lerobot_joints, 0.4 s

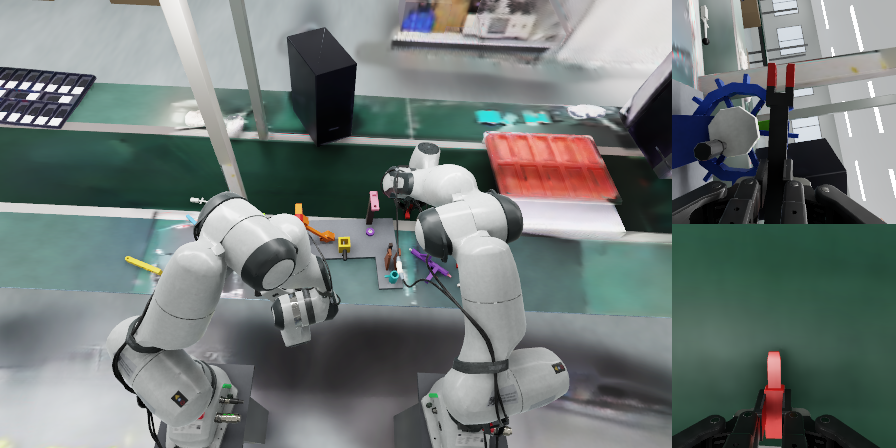R joints 17 53 -12 -90 16 140 -6, 684 -270 -6, 0 0 -100, 6 -100 0, 16. L joints -38 40 -10 -146 115 78 97, 464 209 120, 94 33 7, -1 -19 98, 16. Camera -132 6 1185, 53 0 -85, 4 -100 2
{"right_j1.pos": 17.1, "right_j2.pos": 52.9, "right_j3.pos": -12.0, "right_j4.pos": -89.6, "right_j5.pos": 15.7, "right_j6.pos": 140.0, "right_j7.pos": -6.1, "right_grip.pos": 18, "left_j1.pos": -38.4, "left_j2.pos": 40.5, "left_j3.pos": -9.6, "left_j4.pos": -146.0, "left_j5.pos": 115.1, "left_j6.pos": 78.2, "left_j7.pos": 96.9, "left_grip.pos": 18}

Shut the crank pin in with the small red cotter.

{"right_j1.pos": 17.2, "right_j2.pos": 52.9, "right_j3.pos": -12.1, "right_j4.pos": -89.6, "right_j5.pos": 15.7, "right_j6.pos": 140.0, "right_j7.pos": -6.1, "right_grip.pos": 0, "left_j1.pos": -38.9, "left_j2.pos": 43.1, "left_j3.pos": -9.1, "left_j4.pos": -144.7, "left_j5.pos": 115.0, "left_j6.pos": 78.6, "left_j7.pos": 98.0, "left_grip.pos": 0}
